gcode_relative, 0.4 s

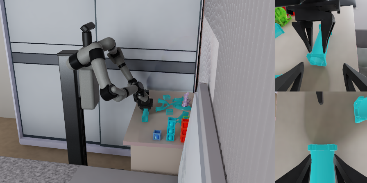R 357 82 44, 1 51 -86, 100 1 2, 34. L 322 154 77, 24 -92 -31, -97 -19 -18, 59. Camera 480 -1755 855, -9 93 -34, 100 10 0

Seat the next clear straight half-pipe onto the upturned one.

T1 G91 G1 X2.2 Y-5.3 Z4.9 A-0.7 B-0.1 C0.0 S46.1
T2 G91 G1 X0.0 Y0.0 Z0.0 A0.0 B0.0 C0.0 S60.2
